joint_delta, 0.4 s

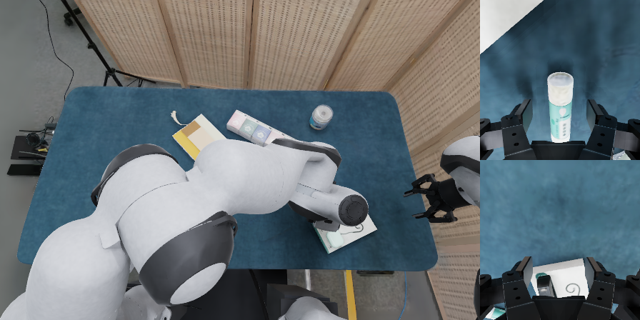R joints -24 8 -19 -134 13 129 -22, 351 -548 132, -6 23 -97, -97 -25 0, 54. L joints -32 41 -24 -108 66 147 38, 396 -284 28, 37 -5 -93, 15 99 0, 55. Camera 156 -15 858, 38 0 -92, 7 -100 2

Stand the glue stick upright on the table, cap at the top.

L505500499499498506505445
